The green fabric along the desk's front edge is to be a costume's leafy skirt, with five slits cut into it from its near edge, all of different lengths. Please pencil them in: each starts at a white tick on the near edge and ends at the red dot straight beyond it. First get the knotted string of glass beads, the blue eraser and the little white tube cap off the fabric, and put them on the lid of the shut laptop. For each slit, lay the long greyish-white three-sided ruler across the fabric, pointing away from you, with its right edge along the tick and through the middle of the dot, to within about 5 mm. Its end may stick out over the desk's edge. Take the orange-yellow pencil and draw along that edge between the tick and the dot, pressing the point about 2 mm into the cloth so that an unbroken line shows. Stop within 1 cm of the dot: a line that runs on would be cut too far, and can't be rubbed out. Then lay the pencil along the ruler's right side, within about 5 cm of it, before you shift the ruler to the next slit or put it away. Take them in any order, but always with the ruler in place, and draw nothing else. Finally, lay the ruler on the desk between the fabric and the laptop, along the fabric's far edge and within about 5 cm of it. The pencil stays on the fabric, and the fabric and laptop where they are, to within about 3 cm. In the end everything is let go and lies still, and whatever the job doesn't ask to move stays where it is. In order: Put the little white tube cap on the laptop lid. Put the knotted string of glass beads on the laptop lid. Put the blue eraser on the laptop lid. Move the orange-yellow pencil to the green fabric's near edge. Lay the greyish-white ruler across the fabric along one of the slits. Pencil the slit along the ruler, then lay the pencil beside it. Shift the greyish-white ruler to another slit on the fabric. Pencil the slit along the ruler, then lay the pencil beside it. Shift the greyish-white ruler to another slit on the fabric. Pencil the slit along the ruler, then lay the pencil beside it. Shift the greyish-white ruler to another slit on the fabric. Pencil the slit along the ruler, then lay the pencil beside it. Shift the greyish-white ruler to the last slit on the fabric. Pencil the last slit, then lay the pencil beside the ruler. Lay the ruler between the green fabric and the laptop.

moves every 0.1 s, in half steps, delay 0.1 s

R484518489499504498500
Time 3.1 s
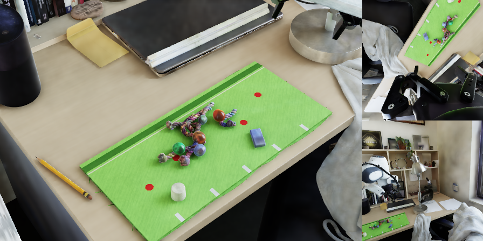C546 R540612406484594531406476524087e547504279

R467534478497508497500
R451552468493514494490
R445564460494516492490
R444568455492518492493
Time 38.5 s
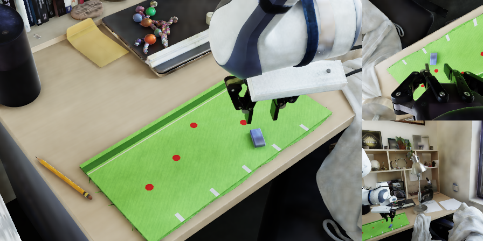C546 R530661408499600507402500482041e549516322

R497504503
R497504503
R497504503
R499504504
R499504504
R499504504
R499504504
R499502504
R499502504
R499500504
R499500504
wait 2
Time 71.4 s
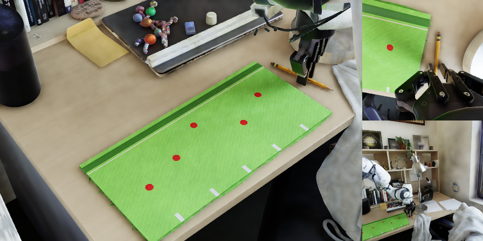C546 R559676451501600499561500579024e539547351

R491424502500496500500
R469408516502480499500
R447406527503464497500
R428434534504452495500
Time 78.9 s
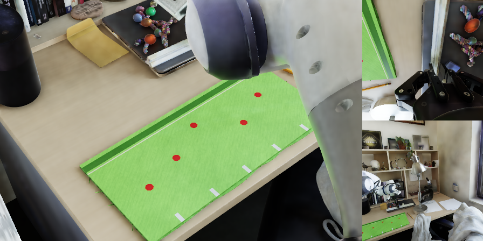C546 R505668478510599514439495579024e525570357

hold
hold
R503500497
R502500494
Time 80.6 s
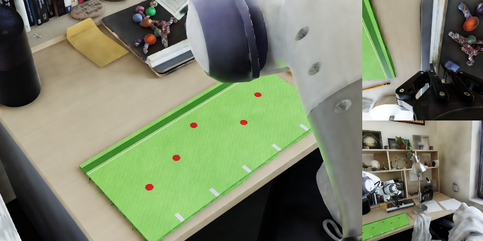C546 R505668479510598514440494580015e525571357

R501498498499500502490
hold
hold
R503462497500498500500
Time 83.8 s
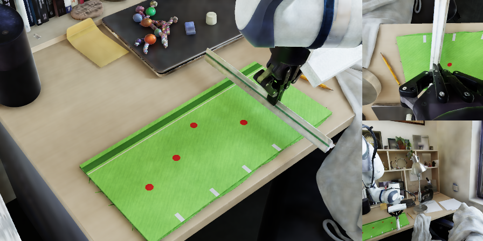C546 R538665422489599509421497439004e557523331

R512520524509492498496
R511522526509494498496
R513522527507494498496
R515524527507494498496
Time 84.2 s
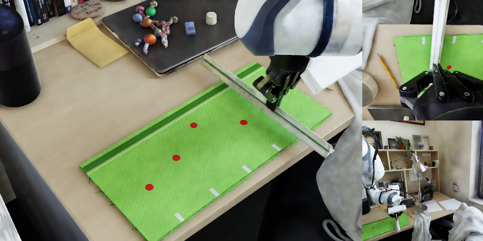C546 R537667421488599509422497437004e557524332

R517520530507494498496
R518514532509494498496
R518508532509496496496
R518504532509496496496
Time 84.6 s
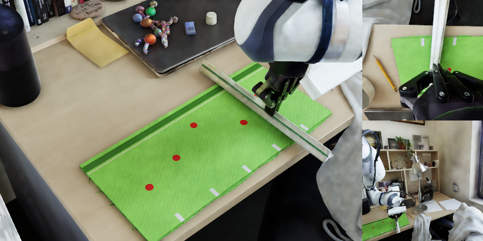C546 R537669421488599509423496436004e558525333

R518502532509496496496
R518504532507496498496
R513504527505496497496
R509504521
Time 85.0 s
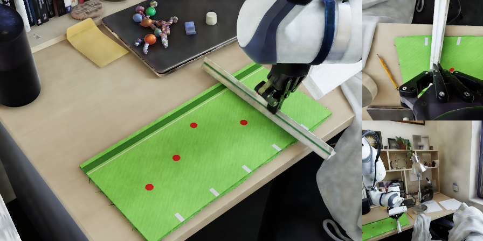C546 R539669422489599511424499435004e558526333

R504504516
R499502510
R496500505
hold
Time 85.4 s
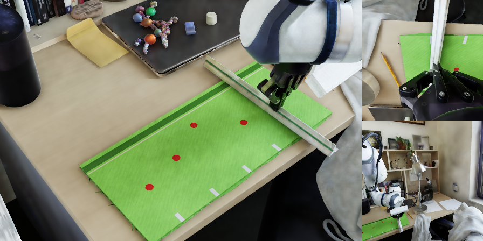C546 R540670425489599512424500435004e558527335

hold
hold
hold
R501498496
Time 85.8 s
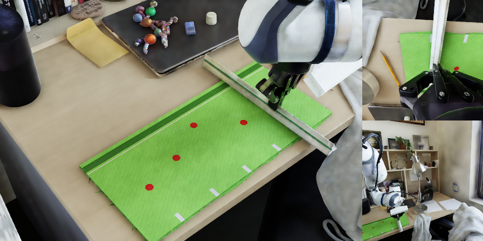C546 R539670425489599512425500434004e558527335

R503498497
R501498496
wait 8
R501498496500502500520
R501498496500502500520
R501498496500502500518
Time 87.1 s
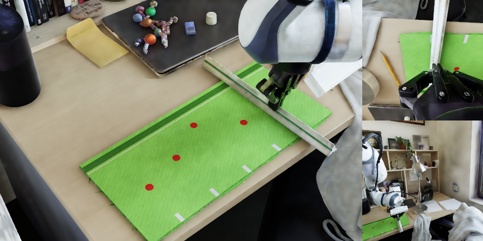C546 R539670425489599512425500434011e558527335

R501498496500502500508
R504478501492498492500
R509456507482492483500
R523454536476488475500
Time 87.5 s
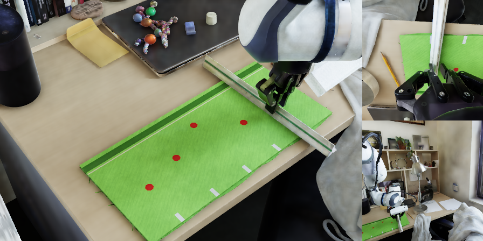C546 R540669424491599509425499434024e557527335

R536458566475486470500
R534478565482490476500
R541502578483492479500
R547522584481490478500
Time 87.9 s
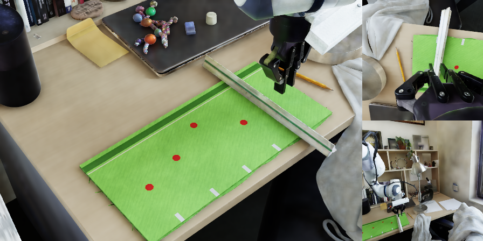C546 R544660429504600497430501429024e553526335

R547532586481492480500
R548536596479490478505
R549536601479488478505
R546536598481486480500
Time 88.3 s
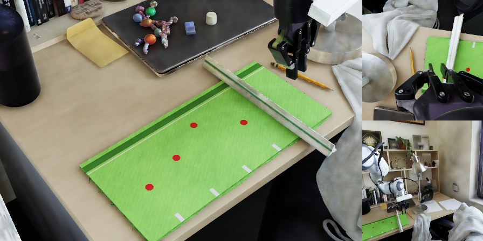C546 R551659437515598488432501427027e551534342

R537552585482486483500
R529566568483488485500
R524572554485488486500
R521570545489490489500
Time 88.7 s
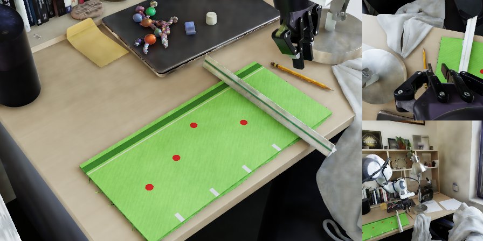C546 R555663446525594479435500424029e548548352

R516558538492490492500
R515552529495492495500
R513546522497494497500
R512544516496494499500
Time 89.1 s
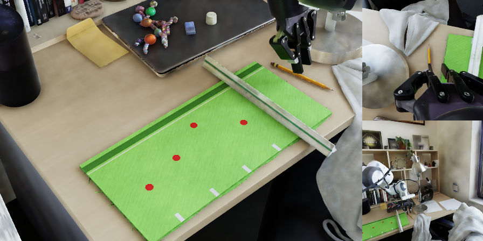C546 R556667449529593477437501423029e547555355

R511544513496494499500
R511546511496494499500
R511546511496494499500
R512542510496494499500
